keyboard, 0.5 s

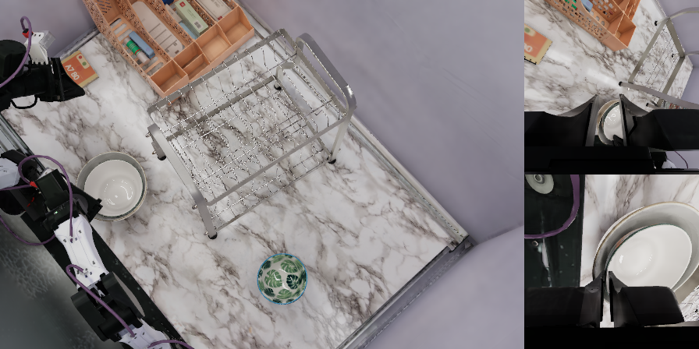R -439 1506 299, -13 92 36, 58 -22 78, 5. L -457 1351 563, 60 65 46, 80 -54 -28, 35. Camera 1592, 0 97 25, 100 0 0

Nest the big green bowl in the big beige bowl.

R> d1 r10 s1 z13
